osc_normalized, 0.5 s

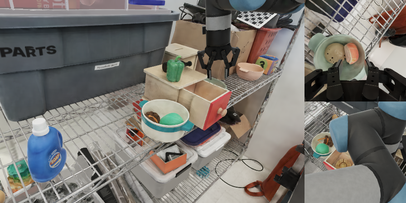R 684 -245 95, -19 -16 -97, -74 -62 25, 44. Camera 360 371 346, 62 -60 -51, -65 -75 9

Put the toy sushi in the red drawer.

[-0.002, 0.000, -0.007, 0.000, -0.002, 0.013, -0.03]
